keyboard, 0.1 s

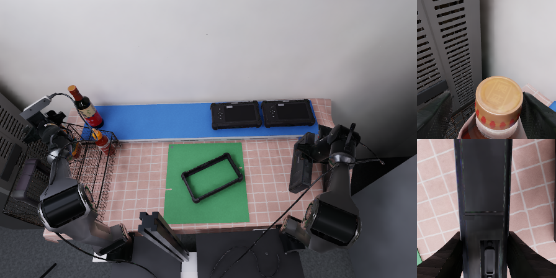R 339 792 392, -8 98 19, 96 13 -25, 35. L -605 688 488, -72 41 56, 63 3 78, 59. Camera 965, -2 86 51, 100 2 0

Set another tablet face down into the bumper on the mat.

R> a10 r2 w2 i1 e1 j1 x35 L> d8 r4 s6 e1
